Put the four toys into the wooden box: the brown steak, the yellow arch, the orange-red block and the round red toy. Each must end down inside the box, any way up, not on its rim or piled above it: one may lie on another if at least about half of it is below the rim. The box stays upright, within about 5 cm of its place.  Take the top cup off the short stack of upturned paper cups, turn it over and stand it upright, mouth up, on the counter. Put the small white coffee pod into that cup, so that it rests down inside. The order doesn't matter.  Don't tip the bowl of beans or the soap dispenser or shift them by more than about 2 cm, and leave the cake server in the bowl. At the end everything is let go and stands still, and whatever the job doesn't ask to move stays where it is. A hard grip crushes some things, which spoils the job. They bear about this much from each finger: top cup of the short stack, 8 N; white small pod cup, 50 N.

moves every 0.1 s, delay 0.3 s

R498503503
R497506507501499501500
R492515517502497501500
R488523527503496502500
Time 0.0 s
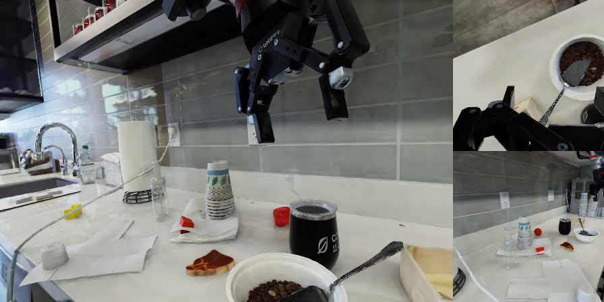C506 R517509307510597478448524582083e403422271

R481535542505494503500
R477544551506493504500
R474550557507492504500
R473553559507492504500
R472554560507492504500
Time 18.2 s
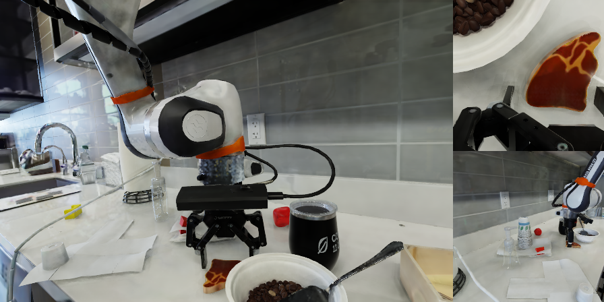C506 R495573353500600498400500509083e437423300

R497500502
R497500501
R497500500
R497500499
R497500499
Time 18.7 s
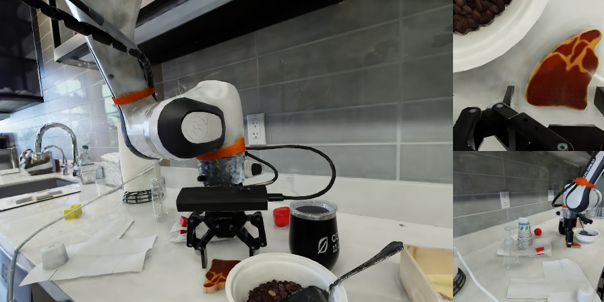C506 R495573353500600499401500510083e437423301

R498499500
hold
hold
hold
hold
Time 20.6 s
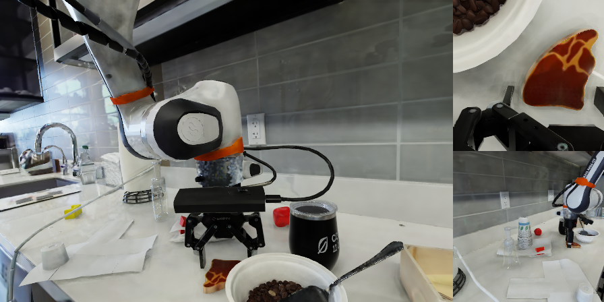C506 R495573353500600501401500511083e437423300

R500501498499501500460
R500501499499501500460
R501501499499500500460
hold
hold
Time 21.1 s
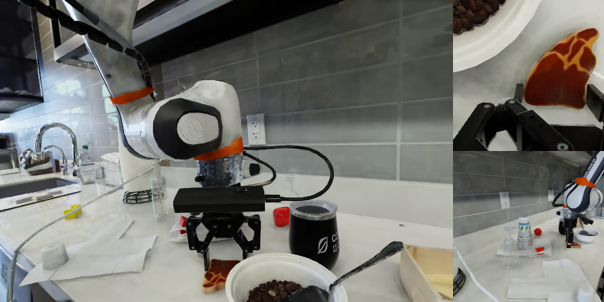C506 R494573353500600501401500511066e437423300

hold
hold
hold
hold
hold
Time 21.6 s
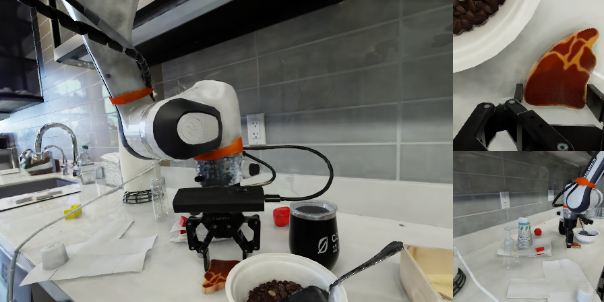C506 R494573353500600500401500511066e437423300

hold
R501498500
R501496500
R501494500
R502493500
R502493501
R502493501
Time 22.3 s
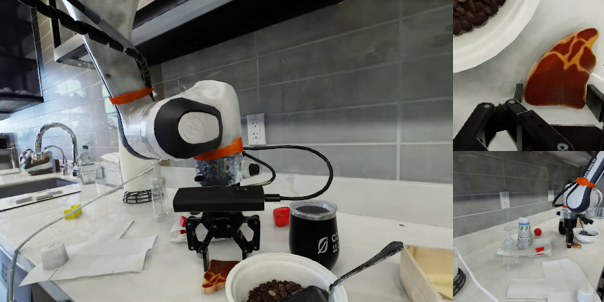C506 R494573353500600499401500510066e437423300

R502493501
R502494501
R502494501
R501495500
R501496500
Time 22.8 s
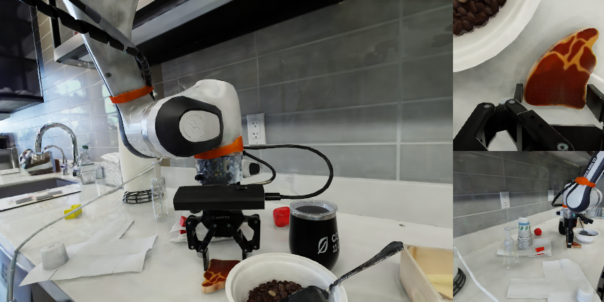C506 R494572353500600499401500510066e437423300

hold
hold
hold
R499502499
R499502499
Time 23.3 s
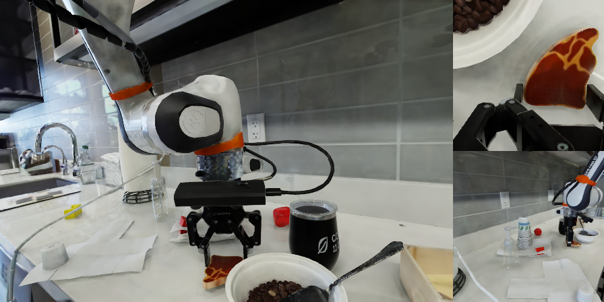C506 R495571353500600500401500511066e436422299

R499502499
R499502499
R499502499
hold
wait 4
R501497501
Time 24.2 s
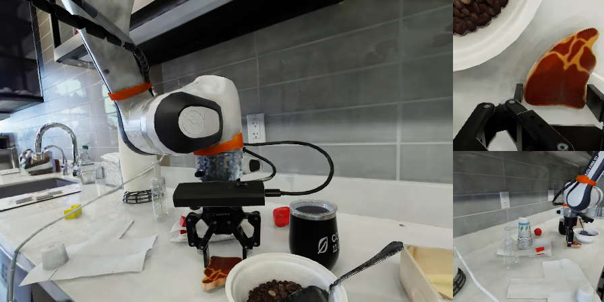C506 R494571353500600499401500511066e435422298

R501494501
R501485501
R501475501
R501461500
R501450500
R506441498501500500490
R511437495501498500490
R520438490501496500490
R526441486500493500490
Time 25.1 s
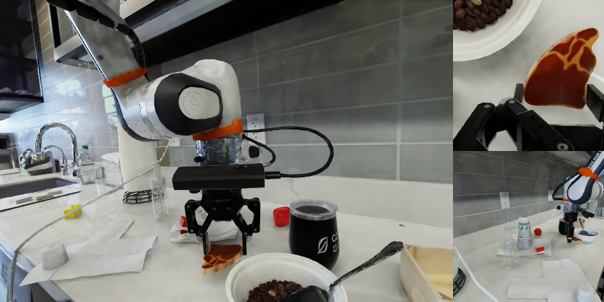C506 R495563353500600499400500510066e431421293

R534447483500490501490
R538452483500489501490
R544460484500489501490
R549467485500490501490
R553475487500491502490
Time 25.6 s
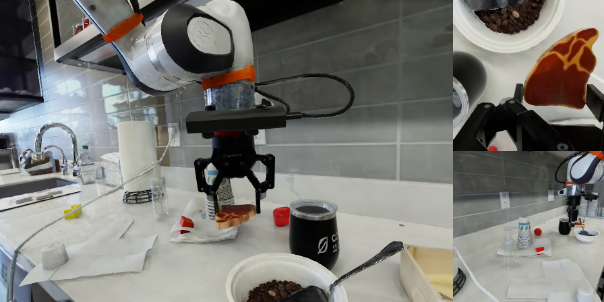C506 R503542349501600500400501505066e423419282

R558482488499491502490
R561490491499492502490
R564496494499493502490
R564501496499494503490
R564504498500495503490
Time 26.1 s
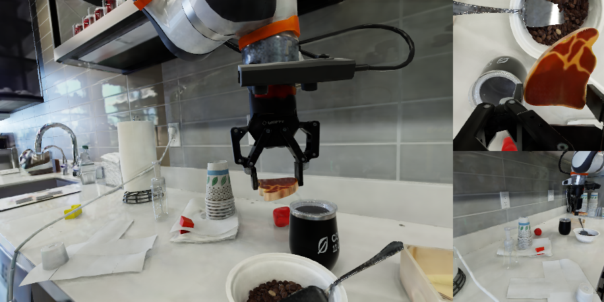C506 R518531342502600501400502497066e424420281

R564508500500495504490
R565510500501495504490
R564515498501496503490
R563519497501496503490
R560525494501496503490
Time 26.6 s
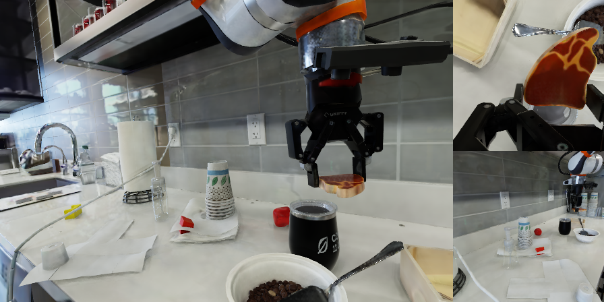C506 R542529335503600499400502492066e438422291

R558529493502496503490
R553533492502496503490
R549535492502497502490
R542535494503497502490
R537533496503497501490
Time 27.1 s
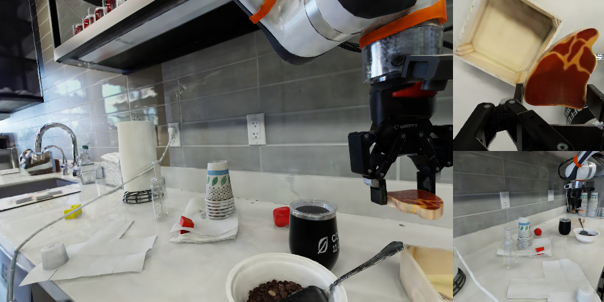C506 R562536328502600498401501490066e453428300

R531529500503497500490
R526525502503497500490
R521519507504497499490
R517514510504498499490
R514509512504498499490
